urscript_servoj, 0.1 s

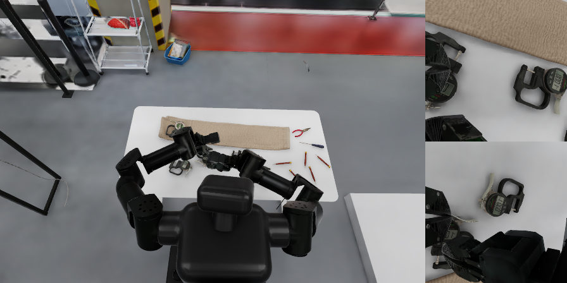R joints -37 -31 62 -116 -8 54 27, 425 64 71, 31 60 -74, 95 -17 26, 0. L joints -59 34 -73 -99 13 60 -42, 499 68 48, 20 -32 -93, -97 -17 -15, 0. Camera -153 37 1304, 50 0 -86, 2 -100 1
servoj([-0.6466, -0.5434, 1.0798, -2.0212, -0.1377, 0.9424, 0.4696]) # right
rq_move(255) # right
servoj([-1.0211, 0.5932, -1.2718, -1.7285, 0.2280, 1.0432, -0.7253]) # left
rq_move(255) # left

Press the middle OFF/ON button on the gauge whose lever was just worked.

servoj([-1.0117, 0.5891, -1.2766, -1.7141, 0.2242, 1.0275, -0.7198]) # left
